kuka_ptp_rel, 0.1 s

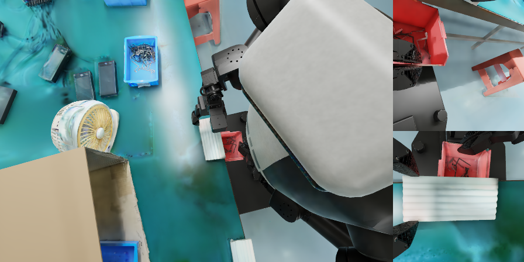R joints 36 -35 26 -138 61 40 69, 142 -161 13, 5 23 -97, 100 -5 4, 73. L joints 32 28 -46 -95 -52 -4 -11, 14 -60 -80, 19 -73 -65, -91 11 -39, 3. Camera 237 34 872, -5 -20 -98, -97 23 0

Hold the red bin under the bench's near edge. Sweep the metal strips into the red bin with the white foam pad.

R: PTP_REL {A1 -1.83, A2 0.04, A3 -0.62, A4 0.27, A5 -0.71, A6 -0.07, A7 1.76}
R: GRIP(49.7)
L: GRIP(0.0)
